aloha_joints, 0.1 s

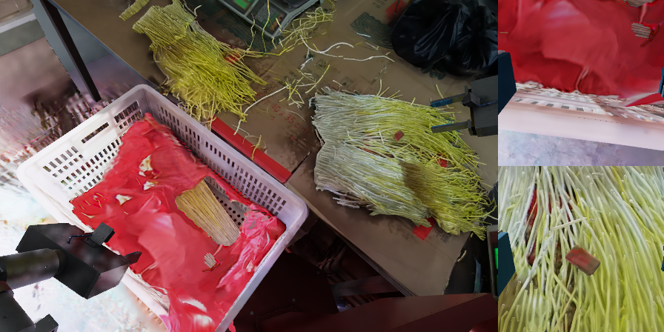R joints 40 44 91 60 14 66 -107, 467 -443 161, 35 57 -74, 89 -46 6, 74. L joints -130 -42 91 -131 -91 121 -13, 329 404 109, 22 -33 -92, -70 -71 8, 74. Camera 172 258 760, 38 -23 -89, -26 -96 13
[-2.263, -0.738, 1.591, -2.279, -1.582, 2.116, -0.231, 1.00, 0.706, 0.761, 1.585, 1.053, 0.247, 1.147, -1.873, 1.00]

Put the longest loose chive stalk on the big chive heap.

[-2.228, -0.691, 1.293, -2.282, -1.791, 2.150, -0.230, 1.00, 0.780, 0.761, 1.556, 0.966, 0.215, 1.273, -1.818, 1.00]
